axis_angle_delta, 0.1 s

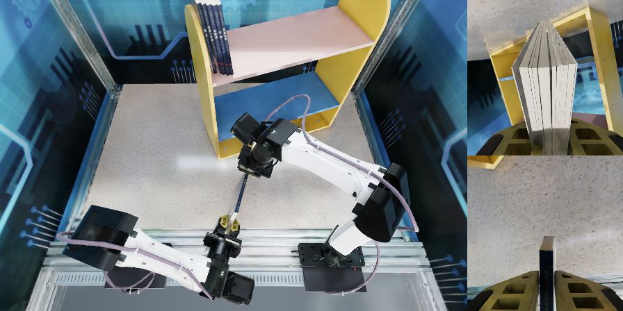R 222 -41 171, 12 22 -97, -32 -91 -25, 9. L 79 15 147, 92 -24 -30, 32 92 24, 9. Camera -114 0 849, 50 0 -86, 0 -100 -1

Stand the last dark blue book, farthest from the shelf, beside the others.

right position: -0.5 0.2 -0.3; rotation: -0.08 0.99 -0.08 0.9; gripper: 0.0
left position: -0.2 0.0 0.2; rotation: -0.36 -0.93 0.02 0.7; gripper: 2.4
